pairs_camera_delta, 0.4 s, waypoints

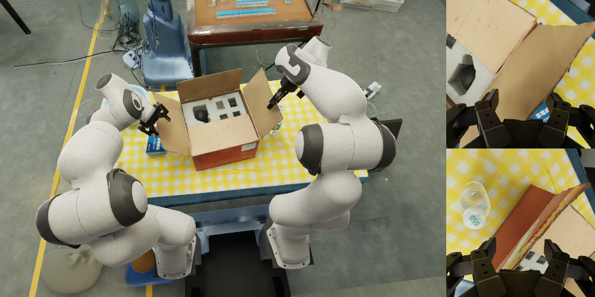R 226 -201 1135, -38 53 76, -59 50 -64, 64. L -260 -96 1092, 38 37 85, -58 81 -9, 64. Camera 1192, -1 -48 -88

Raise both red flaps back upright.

R: position x=+0 y=-4 z=+8 rotation rx=-0.2 ry=-1.0 rz=-0.3 grip=-1 | L: position x=+8 y=+5 z=-6 rotation rx=+1.3 ry=+1.8 rz=-1.4 grip=+1
